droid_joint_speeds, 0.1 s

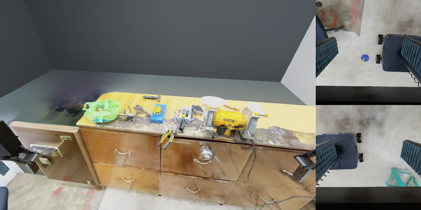R joints 29 3 -114 106 116 34, 322 -430 244, -2 2 -100, -5 -100 -2, 84. L joints -22 6 -110 80 -109 150, 376 442 193, 1 0 -100, 4 -100 0, 84. Torso joints 243. Base. Camera 104 -1 653, 81 0 -58, 0 -100 0

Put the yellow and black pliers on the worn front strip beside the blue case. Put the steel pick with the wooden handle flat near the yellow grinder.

[0.00, 0.00, 0.00, 0.00, 0.00, 0.00, 0.00, 0.00, 0.00, 0.00, 0.00, 0.00, 0.00, 0.00, 0.000, 0.045, 0.017, -0.02]
